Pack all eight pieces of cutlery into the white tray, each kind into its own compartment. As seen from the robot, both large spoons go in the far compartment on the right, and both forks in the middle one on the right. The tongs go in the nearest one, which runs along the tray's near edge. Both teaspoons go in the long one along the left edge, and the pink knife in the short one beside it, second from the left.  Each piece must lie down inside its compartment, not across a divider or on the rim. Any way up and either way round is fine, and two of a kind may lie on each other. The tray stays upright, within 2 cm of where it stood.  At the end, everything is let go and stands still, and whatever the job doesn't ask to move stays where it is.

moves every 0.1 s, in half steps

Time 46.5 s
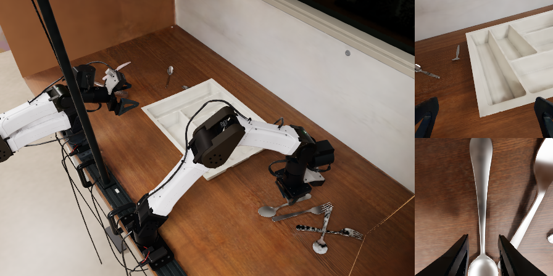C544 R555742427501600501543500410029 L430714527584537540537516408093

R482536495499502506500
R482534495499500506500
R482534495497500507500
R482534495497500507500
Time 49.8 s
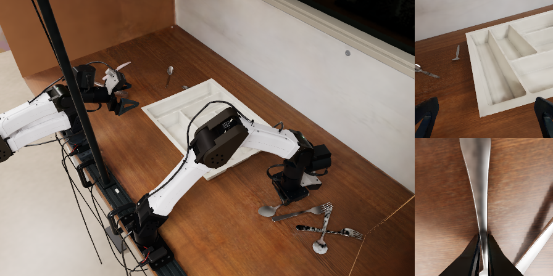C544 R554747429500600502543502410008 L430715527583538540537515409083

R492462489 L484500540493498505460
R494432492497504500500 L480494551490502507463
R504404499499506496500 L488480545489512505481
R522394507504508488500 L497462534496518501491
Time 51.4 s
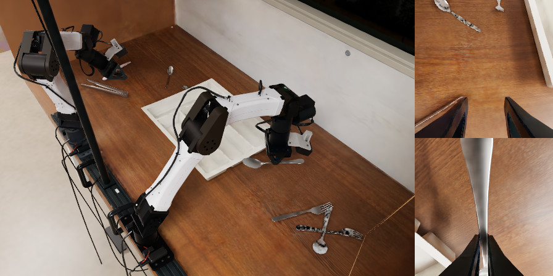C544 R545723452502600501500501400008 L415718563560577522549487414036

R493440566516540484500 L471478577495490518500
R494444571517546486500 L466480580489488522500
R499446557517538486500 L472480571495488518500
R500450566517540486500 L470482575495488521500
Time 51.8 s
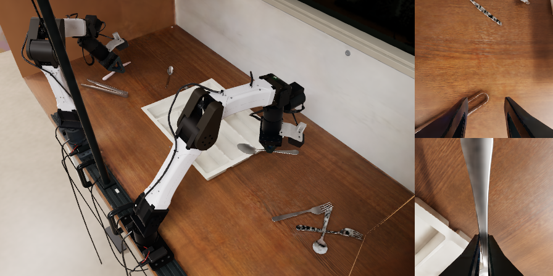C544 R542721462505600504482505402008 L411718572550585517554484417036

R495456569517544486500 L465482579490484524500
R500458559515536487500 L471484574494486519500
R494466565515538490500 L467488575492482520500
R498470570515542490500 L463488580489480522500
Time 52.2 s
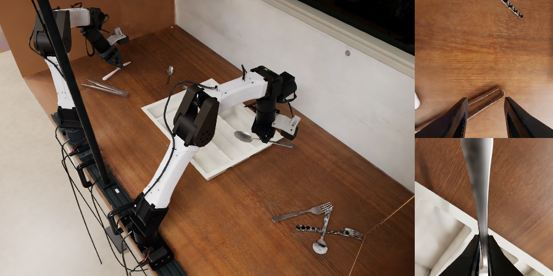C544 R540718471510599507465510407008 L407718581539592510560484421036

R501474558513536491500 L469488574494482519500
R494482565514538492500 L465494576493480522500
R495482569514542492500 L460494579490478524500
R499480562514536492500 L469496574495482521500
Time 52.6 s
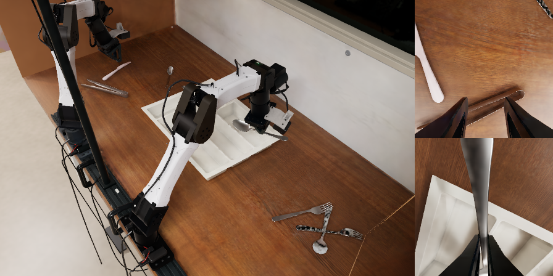C544 R537719482514599509450515415008 L403719592527596506567486427036

R494482568515538494500 L466504573495480521500
R496482574517542493500 L461506574492480523500
R499482564516536491500 L468504569497482520500
R492488569517536493500 L466516566497482520500
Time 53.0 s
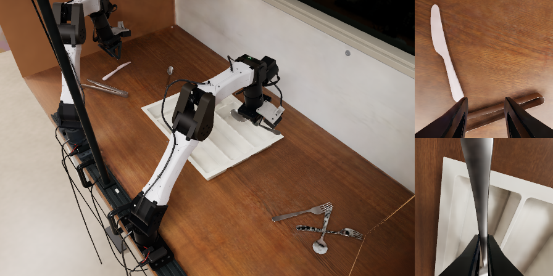C544 R535719492517598512437520425008 L399722601516599501572489432036

R491490575517538493500 L464520564497482520500
R495490569517536493500 L469520564498482518500
R493498563515532494500 L471528550497484517500
R496500554515528494500 L474526540498484514500
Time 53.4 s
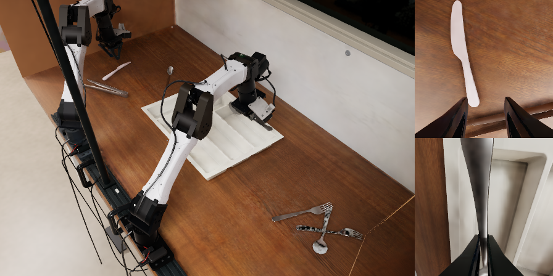C544 R532722503520597514426525437008 L396728609507600497577493436036

R502500548513524494500 L478524535501486512500
R502498540511520495500 L480522531501488509500
R503492532511514495500 L484514526503490508500
R506492523508510494500 L487510524502490506500
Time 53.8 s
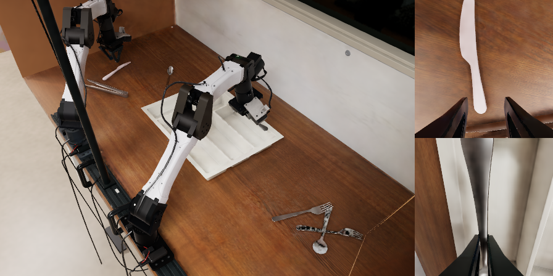C544 R531725508522596515421527445008 L394732611502600495579495439036

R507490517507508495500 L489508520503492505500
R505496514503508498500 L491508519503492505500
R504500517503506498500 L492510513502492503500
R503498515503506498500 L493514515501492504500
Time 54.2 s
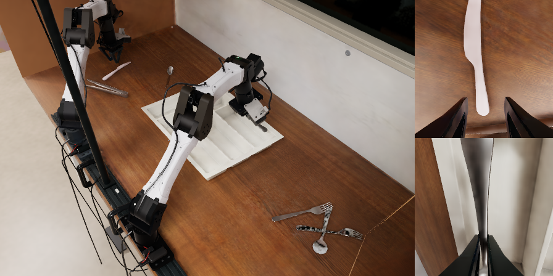C544 R531728509522596515419527448008 L394734612500600494580496440036

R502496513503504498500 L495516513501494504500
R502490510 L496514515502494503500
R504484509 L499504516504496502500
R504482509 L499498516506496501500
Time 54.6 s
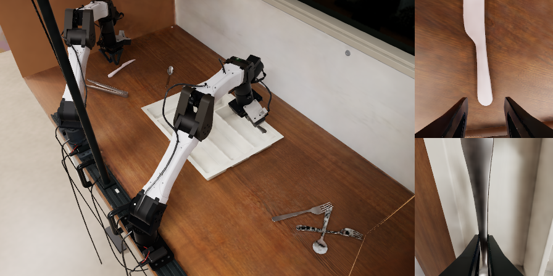C544 R531729510522597514418526449008 L393736611499600493581497441036

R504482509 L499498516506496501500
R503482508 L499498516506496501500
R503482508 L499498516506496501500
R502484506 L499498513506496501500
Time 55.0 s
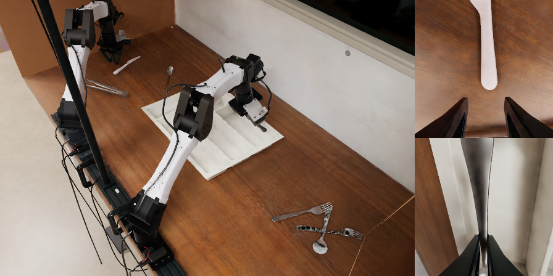C544 R531728511523596515418528449008 L393736612498600494581498442036

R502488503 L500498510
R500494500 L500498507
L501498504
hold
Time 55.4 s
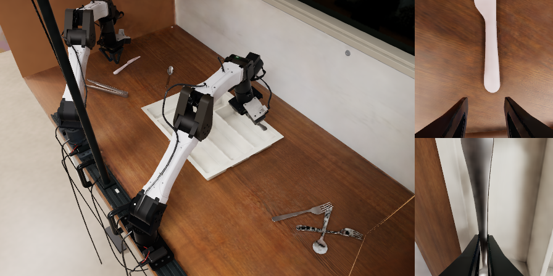C544 R531727511524596516419528449008 L393736613498600495582499443036

hold
hold
R500512500 L513502515
R501528502 L525504529502498499500
R499542498495500503500 L535508536503494498500
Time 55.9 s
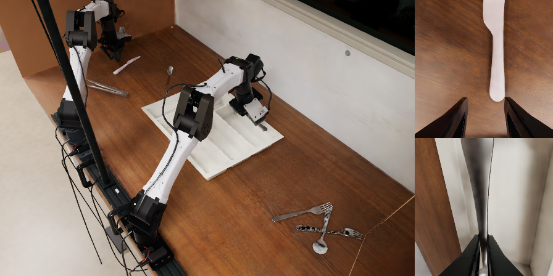C544 R532729512524596516419529450008 L394736618499600498583500444036

R495546493492500506500 L546512534505494497500
R497550495492500506500 L544522528504494495500
R498556497492500506500 L534530517502494496500
R499542496493500505500 L521524505498496497500
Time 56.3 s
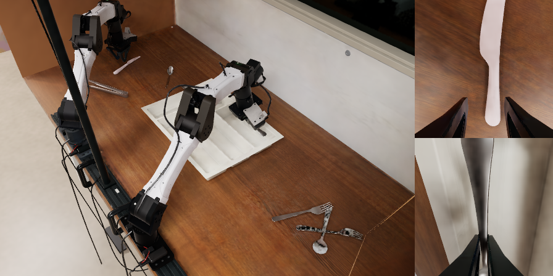C544 R531735511522597513418526449008 L399740623499600501584501446036

R499536498 L516524501
R500530500497500502500 L513522501498498497500
R499532498 L513522498
R497538495493500505500 L513528494493500497500
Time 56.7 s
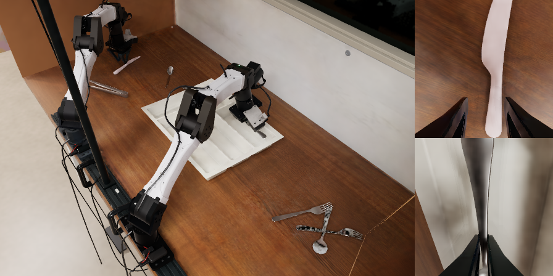C544 R532738511522597513418525448008 L399743624499600501585501448036

R497536495493500505500 L511528492493500497500
R499532496495500503500 L511526492493502497500
R499522498 L513516494
R500516500 L514514495
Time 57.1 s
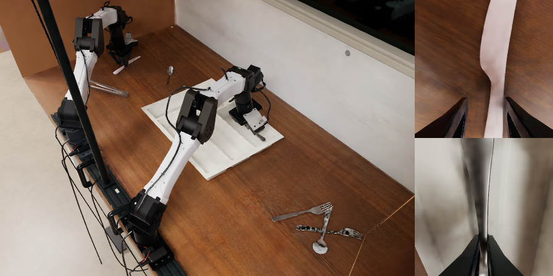C544 R531741511520597511418523448008 L399747624499600499586500448036

R502520499497500502500 L514514495
R500520500 L514512495
R502518499 L512512489
R500510500 L512512486493502497500
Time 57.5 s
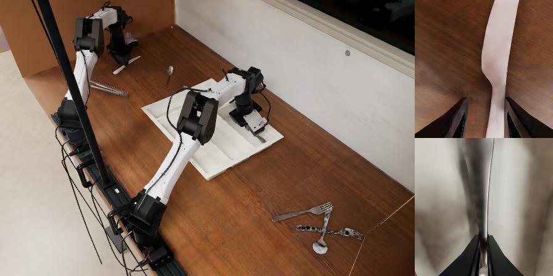C544 R531743511520598510418522448008 L399747625499600500586501448036

L512512486493502497500
L512512486493502497500
R502504499 L512508489
R502506499 L512504489
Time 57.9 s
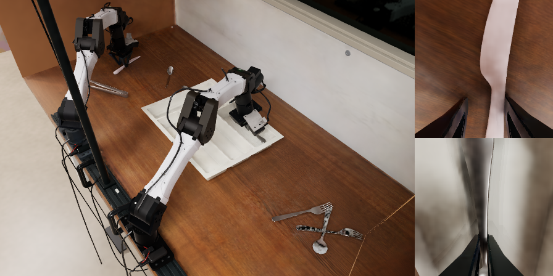C544 R532743511520597510418522448008 L400748625499600500585501448036

R500506500 L511504492
R500504500 L510504493
L505504494
L502504496
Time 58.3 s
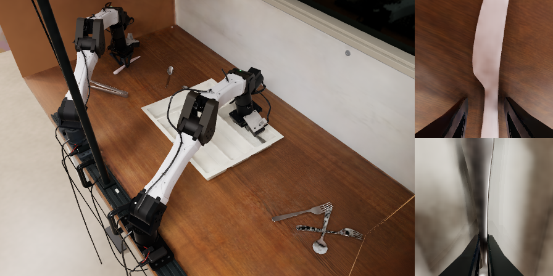C544 R531744511520598510418522448008 L401748624500600499585499447036

L500504497
L500504497
L499504498
L499504498
L499504498
L499504498
L499504498
L499504498
L499504498
L499504498
L499504498
R500498500500500500514 L499504498500500500495
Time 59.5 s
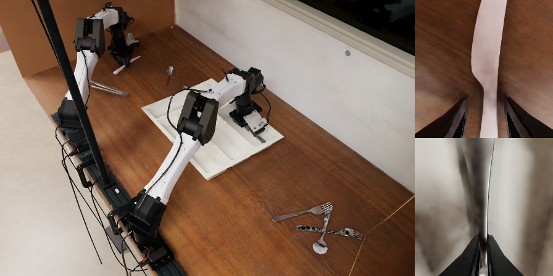C544 R531743511520598510418522448011 L401748624500600499585499447035

R500498500502500499512 L499504498500500500495
R500500500502500499506 L499504496498500501491
R499502496 L499504496498500501491
R498500494 L499504496497500500491
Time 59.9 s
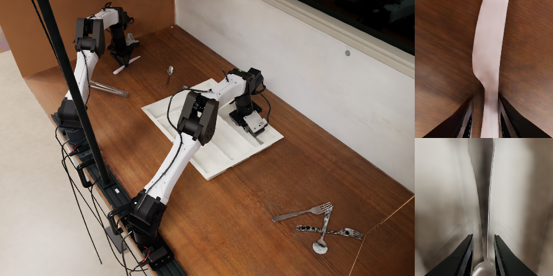C544 R531744511519598509418521448020 L401748624500600499585500447024

R498496497 L500504497499500498491
R500492500 L502504499500500500491
R500488500 L499504496498500501491
R504482502 L499504496497500500493
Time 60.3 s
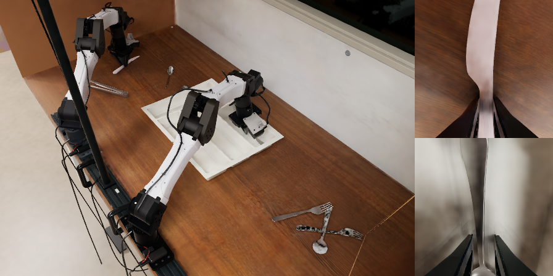C544 R531745511519598509417521447020 L401748624500600499585499447014

R504484502 L499504496497500500494
R501490502 L500504497500500500495
R501496502 L500504497500500500495
L501504494497500500506
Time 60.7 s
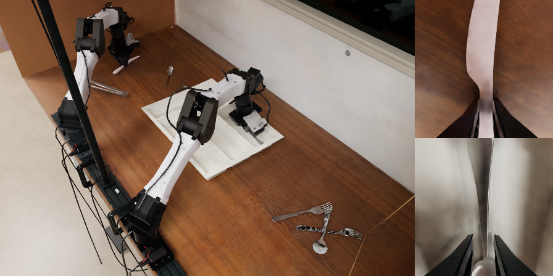C544 R531744511520598510418522448020 L401748624500600499585499447013

L501504494
L499504496
L500504497
L500504497
L500504497
L500504497
L500504497
R500480500502500499500 L500480497502500499500
R500458500503500498500 L500456497504500499500
R501428502508500494500 L504420495509500499500
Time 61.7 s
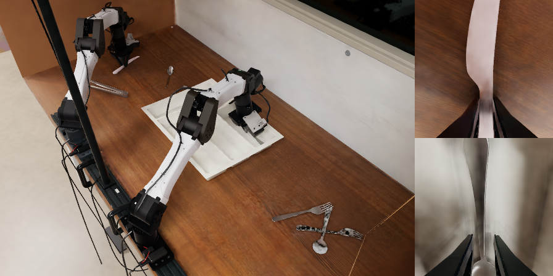C544 R531743510519598509417521448020 L401748623500600497585498448013

R506398508516498488500 L507384493515502497500
R513380501515492487500 L520356491520504498500
R510386483509486489500 L533332484525506497500
R508434484503488493500 L527356493525504497500
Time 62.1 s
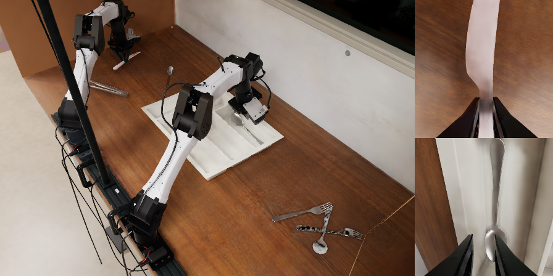C544 R531726510524596516420529447020 L405736619502600497584497445013

R515456472498484497500 L533380484522504497500
R522464455494482499500 L533402470516504498500
R528460453496482498500 L532410465513504498500
R531458444496480498500 L544406462516504498500
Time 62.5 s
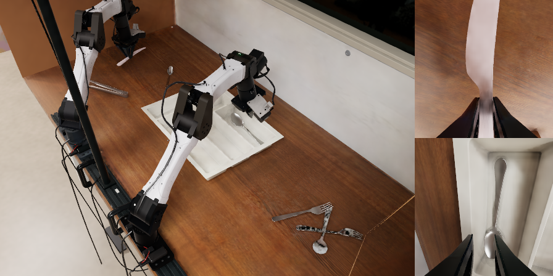C544 R534720505525596516424529442020 L412730613503600497582496442013

R524470434491476501500 L547406455516504498500
R518488438489476505500 L542412458516504498500
R518498436487474506500 L543420457515504497500
R519500433487470506500 L545426453515504497500
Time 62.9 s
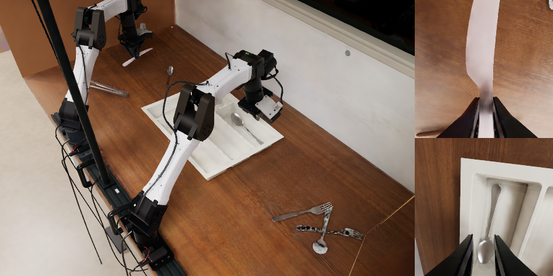C544 R538717495523596513430526434020 L420726604503600495579495439013

R515498438489472508500 L541432461515502497500
R518496436489470508500 L548434461517504496500
R520498435489468508500 L550436460518504495500
R517498441491470509500 L545438463518504495500
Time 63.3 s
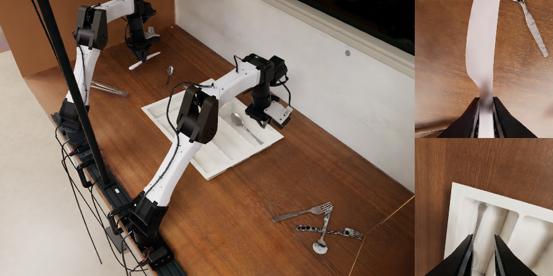C544 R542716485519598509437519424020 L429724595503600493576494436013

R518498436491468509500 L548438461520504493500
R519500433491466509500 L550440460521504492500
R516500440491468509500 L544440462520504493500
R517500437493468507500 L547440459520504493500
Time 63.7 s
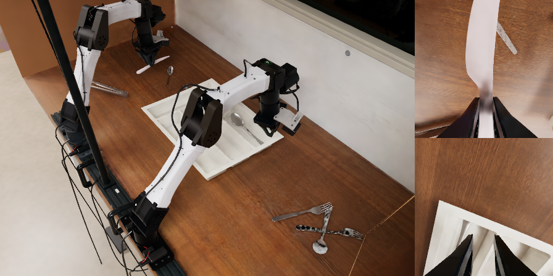C544 R545716475515599505447512416020 L438724586504600494573494432013

R518500436494466509500 L550442460521504492500
R515500441496468508500 L543444464521504492500
R518500438497466507500 L545444463521504492500
R517498437497464507500 L547444462521504492500
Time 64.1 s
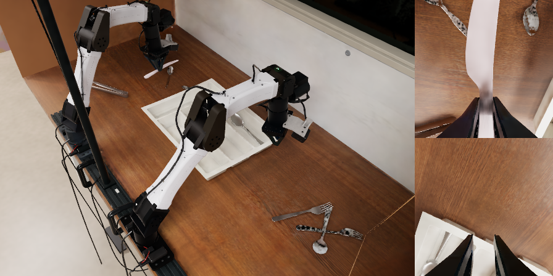C544 R549716465512599504458508409020 L448723577505600496569493428013

R516498442499466506500 L542446466521502492500
R516500440499466506500 L543446464521502492500
R516502435497466507500 L546446465522502489500
R512502440497468507500 L541444471522502489500
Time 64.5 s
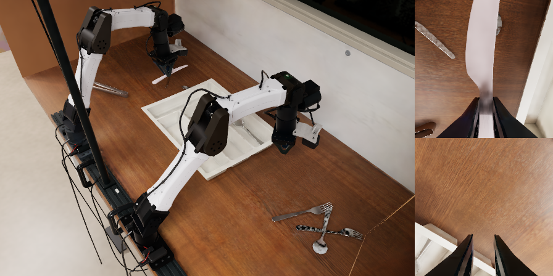C544 R553716455510599503471506405020 L457724567507600496565493424013

R515504438497468507500 L543444467522502489500
R514504436497466507500 L546444465522502489500
R513504442499468506500 L543444470523502491500
R513508439500468507500 L546446468522502489500
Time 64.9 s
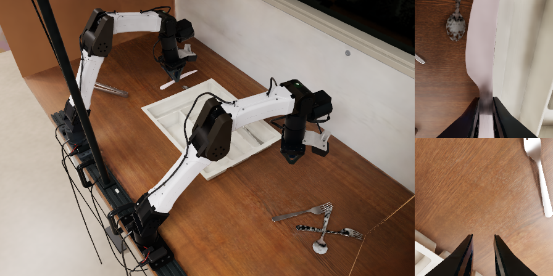C544 R557716445509600501483503401020 L465723558507600498561494421013

R514512436499468508500 L550446470522502489500
R511514443500470507500 L547446477521500488500
R516520442500470507500 L553446475521500488500
R515528441500470510500 L560448477522500487500
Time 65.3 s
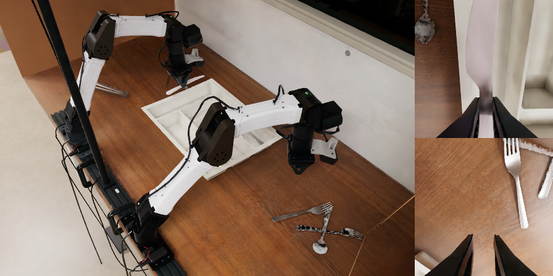C544 R560716435507600500495501400020 L473722549508600500558495419013

R514530446500472510500 L561452482522500487500
R515544448500474510500 L563466478519500489500
R516558450499474513500 L564474477517498490500
R511566453500476514500 L559474483517498490500
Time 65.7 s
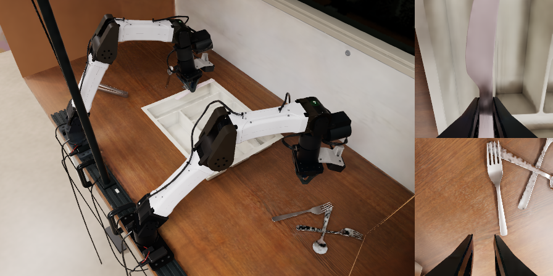C544 R563717426507600500506499400020 L482723540509600502554496416013

R511576460500478514500 L554474486516498488500
R505578469500480514500 L547474494518496487500
R501576477500482514500 L546476499518496487500
R497574482500486514500 L540474501516496488500
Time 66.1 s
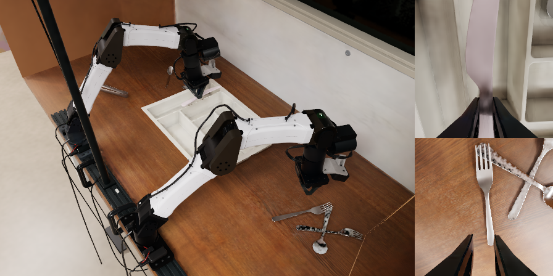C544 R565723421506600499514498401020 L487726534509600503553497415013

R497566485500490514500 L536470509516496488500
R496562488500492514500 L529472516515496487500
R496560491502494513500 L527472520515496487500
R496560491504494512500 L523476518515498490500
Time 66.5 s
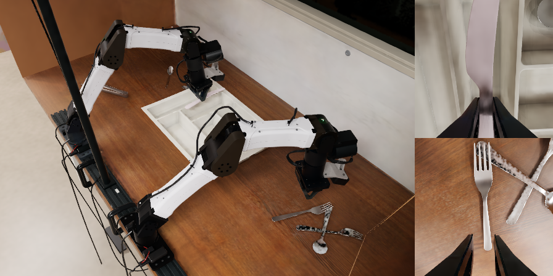C544 R565726421505600499517498401020 L490727533511599504553497415013

R493560490502494513500 L519482516513498491500
R493558490502494513500 L519484513513498491500
R494558492502496513500 L516484516513498491500
R493556493502496513500 L510484515513498494500
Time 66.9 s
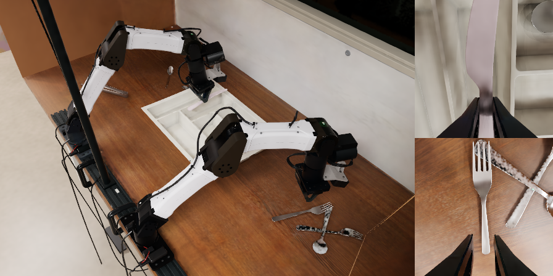C544 R566729420504600499519498402020 L492728532513599504553497415013

R493552493504498512500 L504484517514498495500
R493546493502498510500 L503482518512498496500
R493544493502498510500 L503480518512496496500
R491540494502498510500 L503480518512496496500
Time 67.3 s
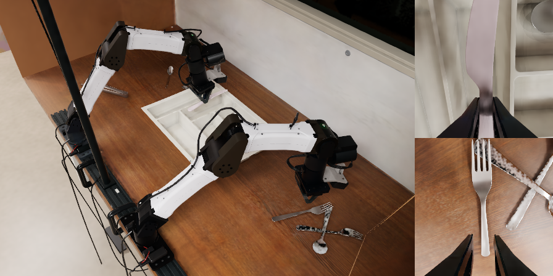C544 R566730420503600499519498402020 L492728532513599505553497415013

R491538494502498510500 L504478519512496496500
R494534495502500510500 L504478517511498495500
R496524498503500508500 L504478512508498494500
R497512502 L505480507505500494500
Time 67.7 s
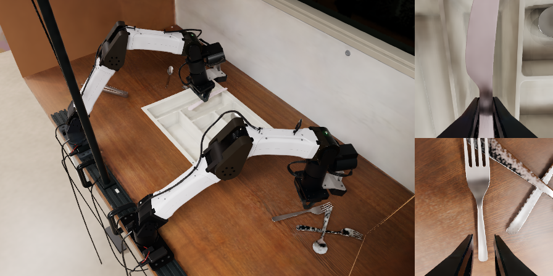C544 R565735419499600499519499402020 L492728534513599509554501416013

L502482503
R500496503 L501482502
R501496502 L500482500
R500496500 L500484500
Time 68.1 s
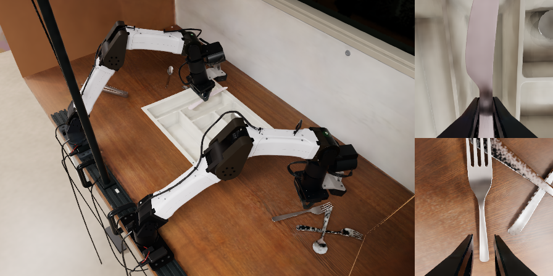C544 R564735419498600500520500402020 L493727534514599510554501416013

R500496500 L500486500
R500494500 L499496498
R500496500
R500496500 L499504498
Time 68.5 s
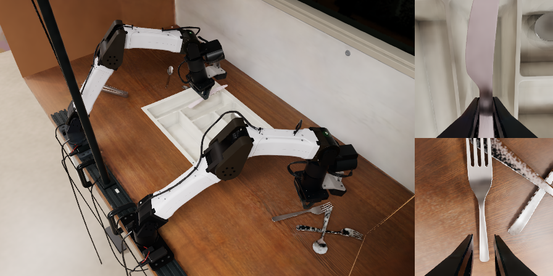C544 R564735419498600500520500402020 L493726534515598510554501416013

R500496500
R500496500
R502496499
R500496500
R503496500
R502496499
R503496500
R503496500
R498504501499500498511 L500514500
R494512499499498498511 L501526502
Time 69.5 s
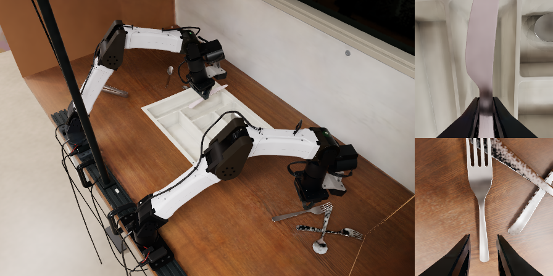C544 R564736419498600500520500402028 L493726535516598511554501416013

R489520498499498498506 L497540500
R486518500 L493546497
R488510501 L489548495
R491504501499496496500 L487548495
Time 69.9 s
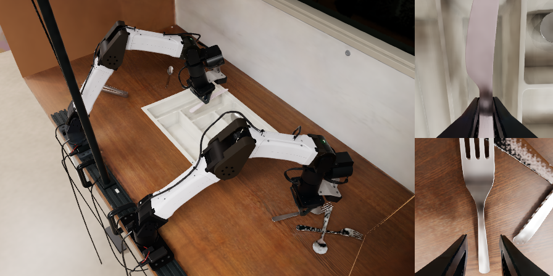C544 R562742419497600500520500402031 L493732534516598511554500416013

R494506502 L485550493
R494508502 L485546493
R497508502 L491542494495500511500
R497504502 L492540496490500517500
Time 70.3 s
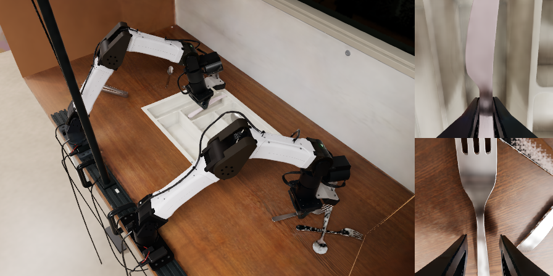C544 R562746418497600500520500402031 L491737534514599510554501416013

R500500503 L498538497488500518500
R498500504 L506544501487500516500
R498500504 L504542502487500516500
R498502504 L505540504489500515500
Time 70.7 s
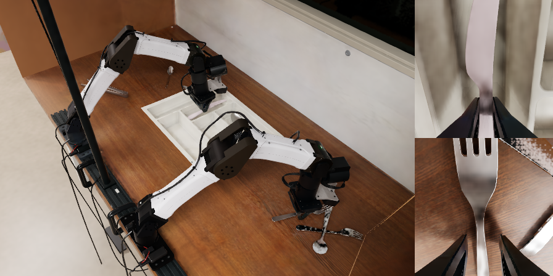C544 R562747418498600500520500402031 L492740532506600505553501415013

R498500504 L503536505491500511500
R498502504 L502536506491500511500
R497506502 L500538507490498514500
R497504502 L500536510492498510500
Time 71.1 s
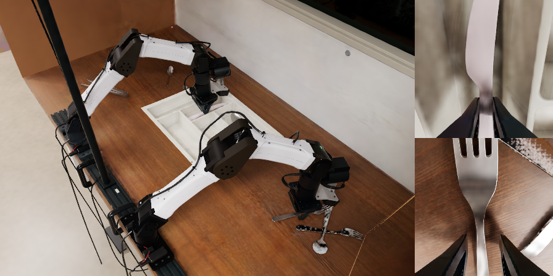C544 R562747419499600500520500402031 L492742532502600502553500415013

R495504503 L498532511495498506500
R495504503 L495526511496498505500
R495504503 L495524511496498505500
R495504503 L492524510496498505500
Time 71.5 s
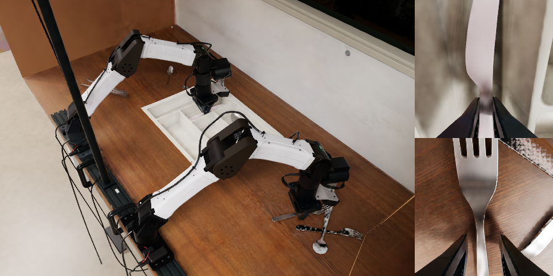C544 R562747419499600500520500402031 L492743532501600501553500415013

R496504501 L492524510497498507500
R496504501 L494522509497498507500
R496504501 L499516506
R497504500 L501506502
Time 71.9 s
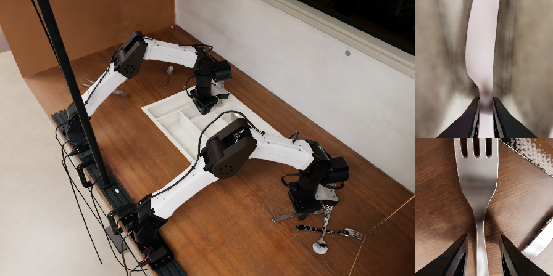C544 R562747419500600500521500402031 L492746533498600500554500416013

R496504498
R496504498
R496504498
R496504498
R496504498
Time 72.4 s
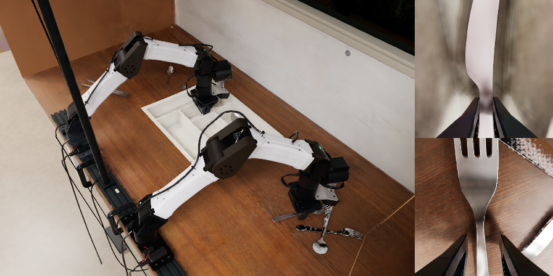C544 R562747419500600500521500402031 L492746533499600500554500416013

R497504500500500503495 L500500500500500500514
R497504500500500503495 L500500500500500500509
R499504498500500500491
R500502497500500500491
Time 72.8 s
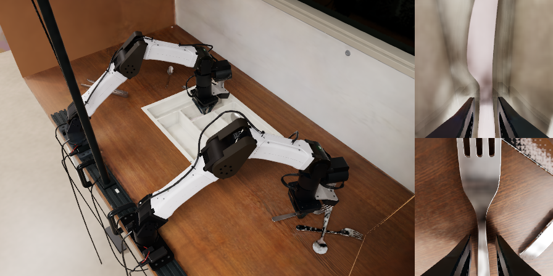C544 R562747419500600501521501402022 L492746533499600500554500416023

R498504497498500501491
R500504497498500501491
R499502496498500501492
R500502497497500500494
